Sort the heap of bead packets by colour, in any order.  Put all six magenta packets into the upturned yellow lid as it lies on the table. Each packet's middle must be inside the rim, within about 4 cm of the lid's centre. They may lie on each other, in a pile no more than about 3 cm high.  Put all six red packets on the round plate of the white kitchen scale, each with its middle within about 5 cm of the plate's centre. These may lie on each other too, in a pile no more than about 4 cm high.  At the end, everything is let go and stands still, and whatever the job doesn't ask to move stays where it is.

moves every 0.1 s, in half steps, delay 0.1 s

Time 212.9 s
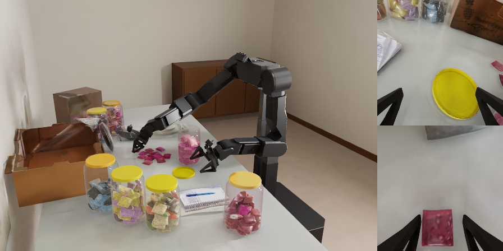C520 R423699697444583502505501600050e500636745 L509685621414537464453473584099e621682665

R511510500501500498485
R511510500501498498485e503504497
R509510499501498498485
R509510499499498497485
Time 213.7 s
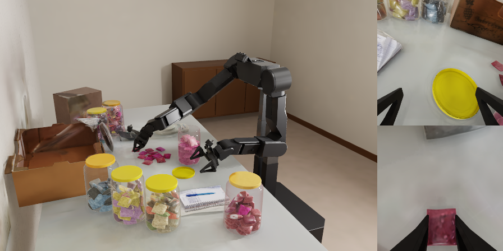C520 R423699698445583503506501600033e500636746 L509685621414537464453473584099e621682665

R508508496
R508508496
R508508496
R508510496
R508510496
R508508495
R508508495
R508508495
R508508495
R508508496
R508508495
R508508496
R508476496
R508444496
R507408522501496504490
R507386558501498509490
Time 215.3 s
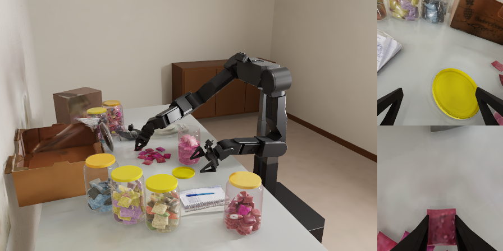C520 R429692700450587503506501600033e498635755 L509685621414537464453473584099e621682665

R513402598500498513490
R532432612500496511490
R548456620500498506490
R557476623
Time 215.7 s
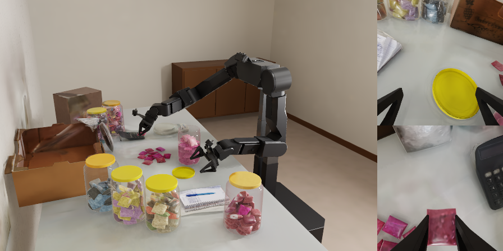C520 R433680719448585503508501600033e498633776 L509685621414537464453473584099e621682665

R553472624502498507490
R550464625502500507490
R553466624
R551464627
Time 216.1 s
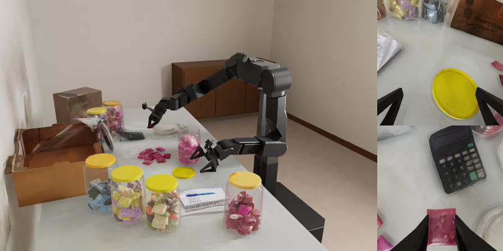C520 R443677744447585505509500600033e505631801 L509685621414537464453473584099e621682665

R551468627499502504490
R550470625
R538480599
R525490584501502504490
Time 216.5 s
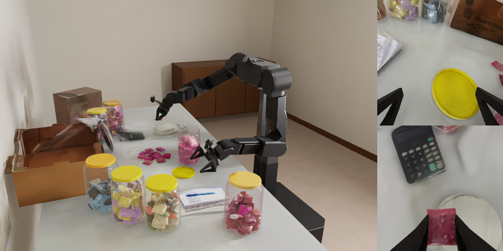C520 R453674769447585505510501599033e517627822 L509685621414537464453473584099e621682665

R505506544
R491518520
R489510507
R495506507
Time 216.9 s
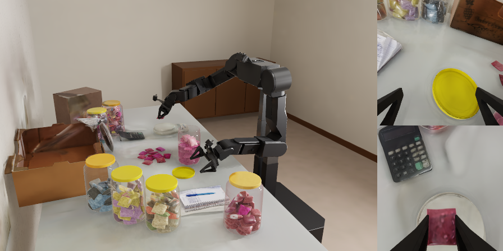C520 R452676773446584505510501599033e521627827 L509685621414537464453473584099e621682665

hold
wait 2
R501518496
R501534496
R507544498
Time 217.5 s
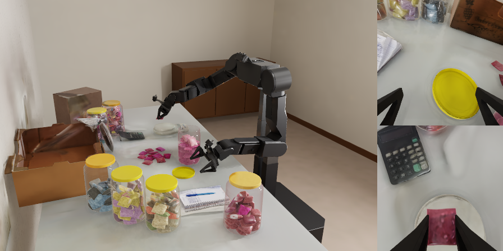C520 R452680772445584505510501599033e522629826 L509685621414537464453473584099e621682665

R504538499
R499526502
R500520500
R502516501
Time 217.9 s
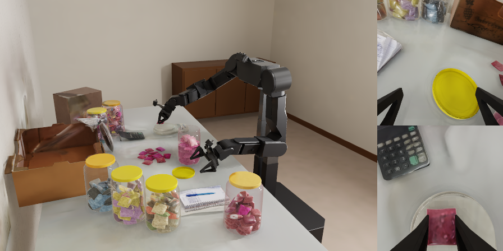C520 R453685772446584505510501599033e523632825 L509685621414537464453473584099e621682665

R500514500
R500512500
R502510501
R502506501
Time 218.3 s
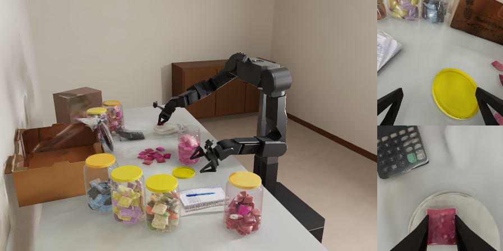C520 R453687772446584505511501599033e523633825 L509685621414537464453473584099e621682665

hold
R498500499500500500522
R498500499500500500522
R499500497500500500517
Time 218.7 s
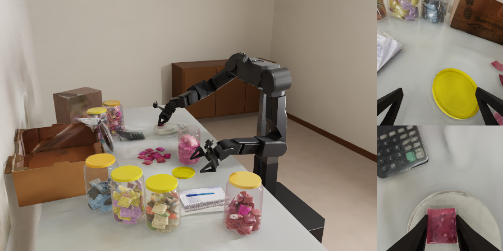C520 R453687772446584505511501599053e523633825 L509685621414537464453473584099e621682665

hold
hold
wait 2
R500474500
R499450502
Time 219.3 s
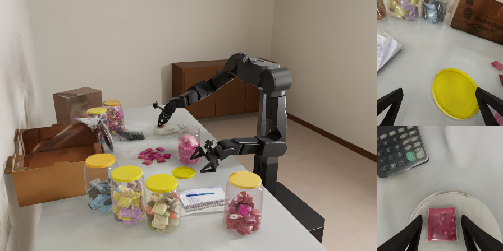C520 R454687772448585505512501599054e522632824 L509685621414537464453473584099e621682665

R498418471501486504527
R500402447501474504527
R511436406501458503515
R518478381502446501500
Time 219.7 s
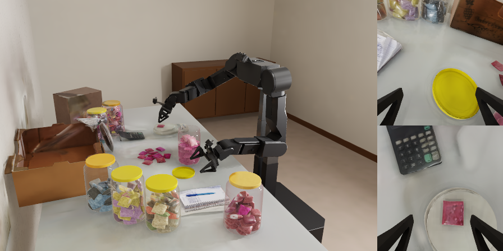C520 R455675759449586494491501600079e517629822 L509685621414537464453473584099e621682665

R528510370501444496500
R528516359501446496500
R522512363503448499500
R518510368503448499500
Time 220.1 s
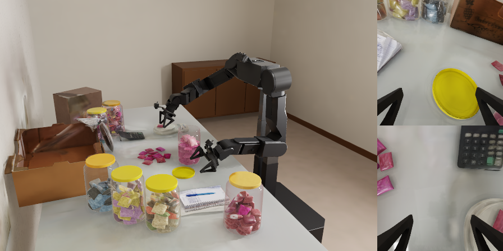C520 R462678730458587475452502588079e510630812 L509685621414537464453473584099e621682665

R516514380503450497500
R513516383505452498500
R504522408504466499500
R498528425504474499500
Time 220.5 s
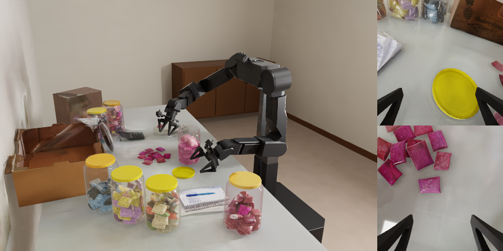C520 R466682708470589465427502568079e504632800 L509685621414537464453473584099e621682665

R488532462504488501500
R478530484
R483516500
R492508504
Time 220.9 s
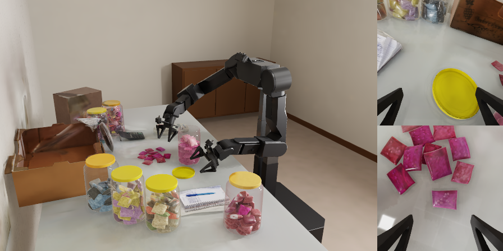C520 R464687704471589465425502566079e502633794 L509685621414537464453473584099e621682665

hold
hold
hold
R491518495
R484534486
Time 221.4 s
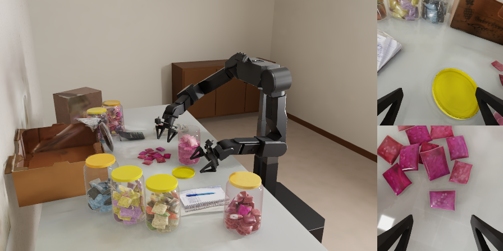C520 R463688703470589464425501566079e501634792 L509685621414537464453473584099e621682665

R481542487502504501500
R482540491
R489536496
R496536501
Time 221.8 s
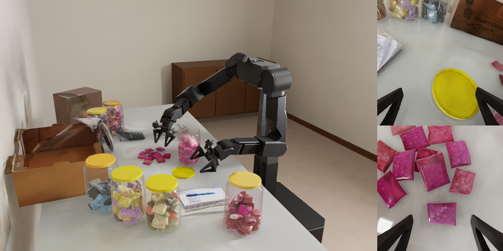C520 R460694700469588465426500567079e501636788 L509685621414537464453473584099e621682665

R501532503
R503530503
R503524503
R503522503
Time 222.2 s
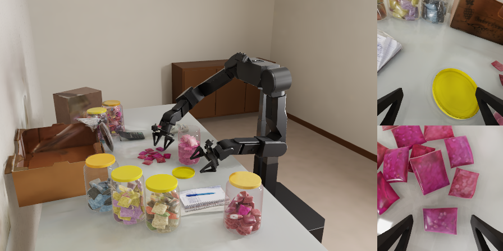C520 R459697700469588465426500567079e501637787 L509685621414537464453473584099e621682665

R503518503
R506516502
R506512502
R506512502
